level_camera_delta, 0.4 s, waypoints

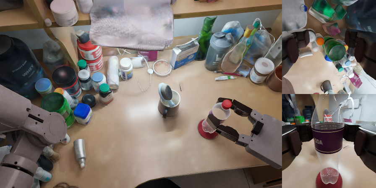R 281 809 361, -82 6 57, 58 3 82, 64. L -436 742 309, -4 96 28, -12 -28 95, 102. Camera 991, 0 88 47, 100 0 0

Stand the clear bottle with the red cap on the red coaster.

R500505500500500500499 L500500500500500500500
